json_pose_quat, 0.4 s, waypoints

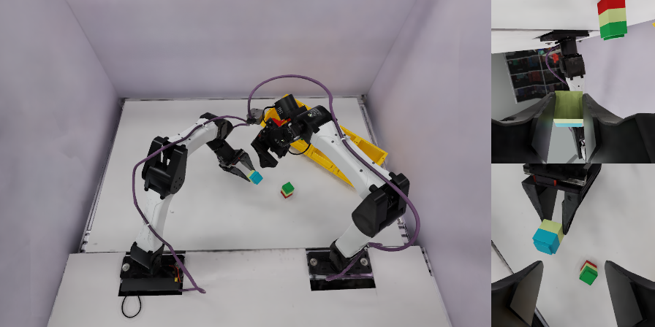R 291 -72 223, 20 55 -81, 87 -48 -11, 67. L 276 -18 121, -47 -64 -61, 72 -68 17, 31. Camera -171 6 947, 51 -1 -86, -2 -100 0
{"right": {"position": [0.291, -0.072, 0.223], "rotation": [0.199, -0.828, -0.469, -0.234], "gripper": 0.067}, "left": {"position": [0.276, -0.018, 0.121], "rotation": [0.242, 0.837, 0.320, -0.372], "gripper": 0.031}}

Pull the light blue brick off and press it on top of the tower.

{"right": {"position": [0.292, -0.072, 0.226], "rotation": [0.200, -0.826, -0.470, -0.238], "gripper": 0.068}, "left": {"position": [0.308, -0.021, 0.152], "rotation": [0.231, 0.721, 0.460, -0.464], "gripper": 0.000}}
